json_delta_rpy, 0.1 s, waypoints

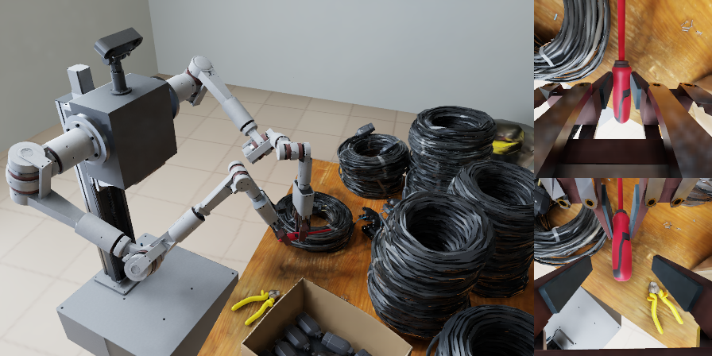R 623 46 161, 34 33 -88, 70 -72 0, 77. L 660 83 153, -1 -1 -100, 71 -70 0, 25. Base. Camera 1108 -938 1133, -40 72 -56, 87 49 0

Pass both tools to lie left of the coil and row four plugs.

{"right": {"position": {"x": -21.9, "y": -21.2, "z": 58.3}, "rotation": {"roll": 0.2, "pitch": 0.1, "yaw": -0.6}, "grip": 0.99}, "left": {"position": {"x": -0.8, "y": 0.8, "z": -0.9}, "rotation": {"roll": 0.1, "pitch": -0.2, "yaw": 0.0}, "grip": 0.00}, "base": {"forward": -0.2, "left": 0.1, "turn_left": 0.0}}
